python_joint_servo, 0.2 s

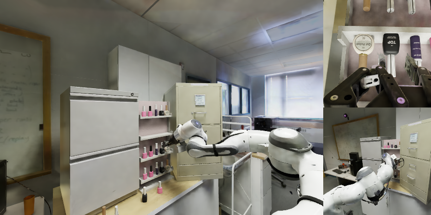R joints -81 65 88 -100 -93 148 32, 787 -189 284, 83 0 -56, 0 100 1, 38. Camera 35 452 573, 77 -63 1, -63 -77 -1
arm.servo_j([-1.419, 1.141, 1.530, -1.738, -1.619, 2.577, 0.566])
arm.gripper.move(0.038)

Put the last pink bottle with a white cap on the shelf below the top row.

arm.servo_j([-1.496, 1.054, 1.504, -1.949, -1.920, 2.556, 1.008])
arm.gripper.move(0.046)
